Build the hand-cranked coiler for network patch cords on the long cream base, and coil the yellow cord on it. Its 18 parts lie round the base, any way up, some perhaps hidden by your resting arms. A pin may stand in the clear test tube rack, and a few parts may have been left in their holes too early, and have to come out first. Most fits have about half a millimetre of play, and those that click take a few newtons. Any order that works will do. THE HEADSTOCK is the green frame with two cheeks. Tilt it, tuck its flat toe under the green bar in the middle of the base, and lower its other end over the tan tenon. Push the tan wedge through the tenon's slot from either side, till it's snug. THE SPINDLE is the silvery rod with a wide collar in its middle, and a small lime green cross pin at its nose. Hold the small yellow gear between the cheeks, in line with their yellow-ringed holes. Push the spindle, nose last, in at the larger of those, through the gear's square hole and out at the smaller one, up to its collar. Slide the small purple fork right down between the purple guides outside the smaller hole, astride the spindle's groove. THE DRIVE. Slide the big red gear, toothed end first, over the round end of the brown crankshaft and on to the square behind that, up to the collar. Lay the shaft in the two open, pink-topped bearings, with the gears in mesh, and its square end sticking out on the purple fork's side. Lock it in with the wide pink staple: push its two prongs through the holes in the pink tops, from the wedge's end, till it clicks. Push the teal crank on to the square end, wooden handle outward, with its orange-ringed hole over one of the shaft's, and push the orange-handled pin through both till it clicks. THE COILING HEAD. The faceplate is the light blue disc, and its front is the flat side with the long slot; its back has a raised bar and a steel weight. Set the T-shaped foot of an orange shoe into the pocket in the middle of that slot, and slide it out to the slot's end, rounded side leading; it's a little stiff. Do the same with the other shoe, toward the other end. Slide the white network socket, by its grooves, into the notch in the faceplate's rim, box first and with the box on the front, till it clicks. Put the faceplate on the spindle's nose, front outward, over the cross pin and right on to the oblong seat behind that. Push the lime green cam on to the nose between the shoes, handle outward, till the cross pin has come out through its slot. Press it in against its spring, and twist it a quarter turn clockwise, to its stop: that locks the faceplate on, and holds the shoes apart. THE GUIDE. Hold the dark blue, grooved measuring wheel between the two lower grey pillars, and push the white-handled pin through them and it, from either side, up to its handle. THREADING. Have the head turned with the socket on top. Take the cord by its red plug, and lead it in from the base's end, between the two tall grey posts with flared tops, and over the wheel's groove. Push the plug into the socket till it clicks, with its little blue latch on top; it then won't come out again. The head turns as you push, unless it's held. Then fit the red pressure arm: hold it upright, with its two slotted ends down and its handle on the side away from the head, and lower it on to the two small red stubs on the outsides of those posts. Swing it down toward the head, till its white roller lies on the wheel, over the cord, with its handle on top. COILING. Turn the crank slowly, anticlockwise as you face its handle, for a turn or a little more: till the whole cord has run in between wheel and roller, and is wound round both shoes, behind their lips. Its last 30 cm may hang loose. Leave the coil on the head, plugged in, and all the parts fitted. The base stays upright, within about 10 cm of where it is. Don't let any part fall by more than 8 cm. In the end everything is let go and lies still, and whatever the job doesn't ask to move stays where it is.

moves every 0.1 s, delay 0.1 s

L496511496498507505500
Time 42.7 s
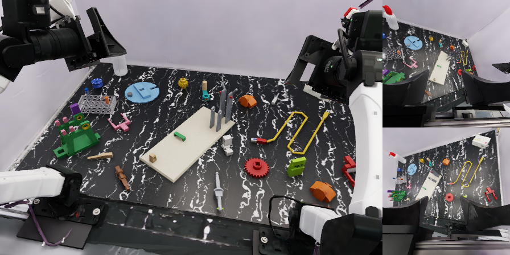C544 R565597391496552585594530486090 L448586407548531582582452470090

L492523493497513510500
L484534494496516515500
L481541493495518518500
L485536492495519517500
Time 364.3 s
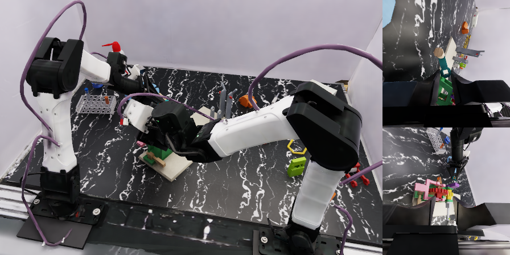C544 R472638402445535575546437563049 L469662450583549526550413504029

R491501502481494508500 L485473462498509476490
R492503502481494507500 L485473457498509476490
R494503502480496506500 L484474454498509476490
R496506500479497505500 L484475454498509477490
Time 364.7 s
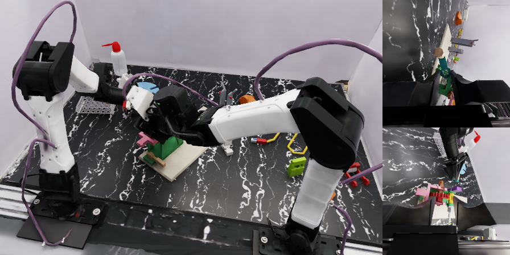C544 R471637403440541568547449572049 L464660441590537523537407507029

R498509498479497504500 L485476456498509478490
R499509496483498503500 L488477465499508482490
R500507496483498503500 L491480468499507484490
R500505496483499503500 L492482471499506486490
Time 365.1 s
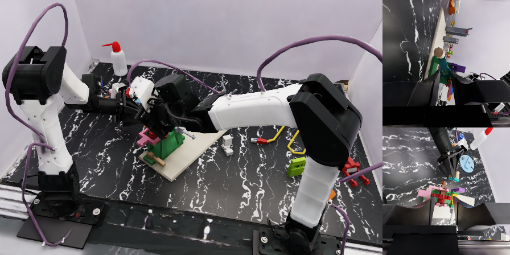C544 R470639404437550559546464581049 L459658430595525520523403510029

R500502498484499504500 L492485472498506487490
R502500498485500504500 L492486476498505488490
R502502497488500503500 L494486481499505490490
R501500498490500503500 L496487484499505492490
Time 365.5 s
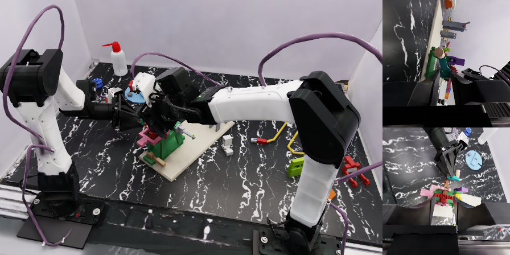C544 R470639404435554553547474584049 L458657425596520520518402512029

R501497501492501503500 L498488489500505493490
R501494504492502504500 L498489490499504494490
R502492507493502504500 L498491490498504494490
R502492507493503504500 L498492490498504494490
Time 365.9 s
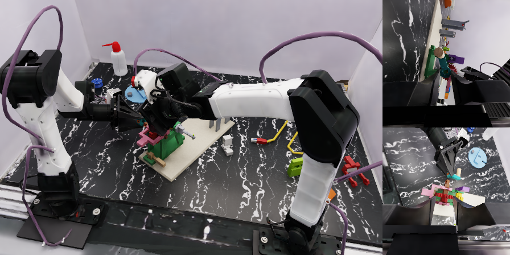C544 R470638405434556550548481585049 L457657424596519520517402512029

R501495504494502503500 L498492490498504494490
R501497501495501502500 L498492490498504494490
R501499500496500502500 L498492490498504494490
R501499500497501501500 L498492490498504494490
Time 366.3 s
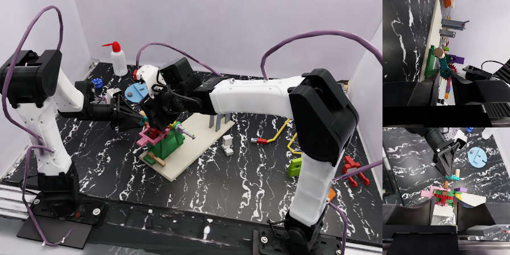C544 R470637406434557549550484585049 L457657424596519520517402512029

R501498501 L499492491498504495490
R501498501 L500493492499503496490
R501498501 L500495494499503497490
L500497496
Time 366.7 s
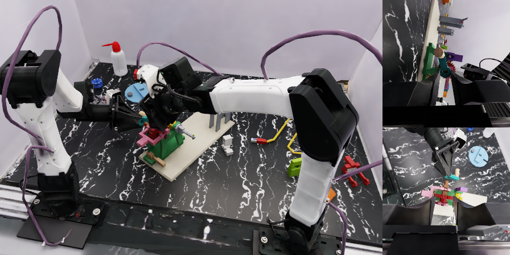C544 R470637406434557548550486585049 L457655422597516517514402513029

hold
hold
L500500502
L500500503
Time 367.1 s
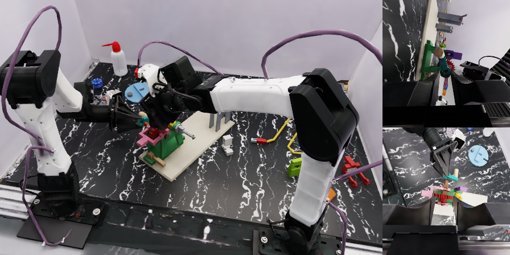C544 R471637406434557548551487585049 L457655421598515516512402514029

L500500503
L500500503
L500500503
L500500503
L500500503
L500500503
L501500502
hold
L504500499501501500490
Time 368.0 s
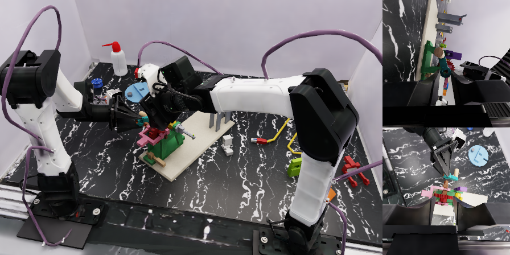C544 R471637406434557548551487585049 L457654421598515516512402513029

L506499497
L508499495501503500490
L507500494
L506501494
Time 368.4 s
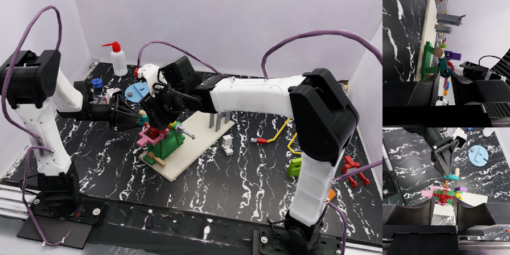C544 R471637406434557548551487585049 L457654422598514516512401512029

L504501495
L503501495
L503501495
L503501495
L503501496
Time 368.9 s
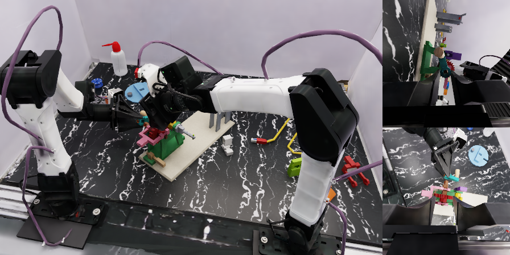C544 R471637406434557548551487585049 L458654421598514515512401512029

L502501496
L501501497
L500501497
L500501498
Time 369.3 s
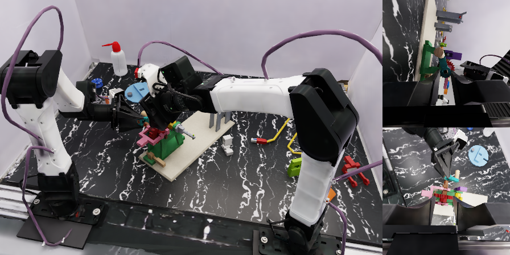C544 R471637406434557548551487585049 L459654421598514514513401511029

L500501498
L500501498
hold
hold
